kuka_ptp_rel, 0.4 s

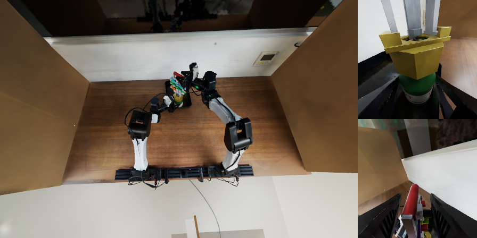R joints 15 114 86 26 -39 15, 529 5 321, 59 81 -3, 78 -58 -25, 56. L joints -10 135 67 53 49 14, 500 33 70, 49 -85 -18, -87 -50 -1, 66. Camera 28 26 910, 37 0 -93, -4 -100 -1

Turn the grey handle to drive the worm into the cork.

R: PTP_REL {A1 0.09, A2 -0.03, A3 0.00, A4 -0.04, A5 0.11, A6 0.05}
R: GRIP(54.8)
L: GRIP(25.0)
